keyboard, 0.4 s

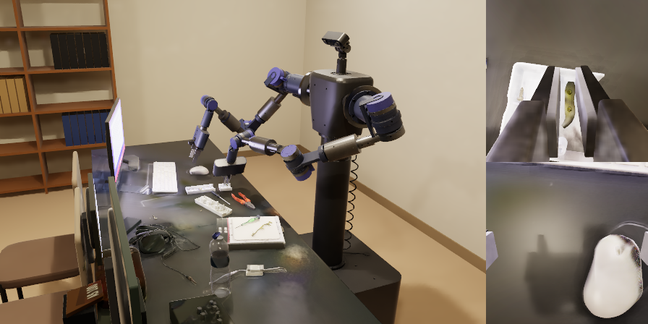R -271 779 2194, -36 93 -9, -27 0 96, 90. L -87 854 2047, -16 84 52, 95 -1 31, 9. Camera 890, 0 34 94, 100 0 0

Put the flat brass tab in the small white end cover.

L> f3 z15
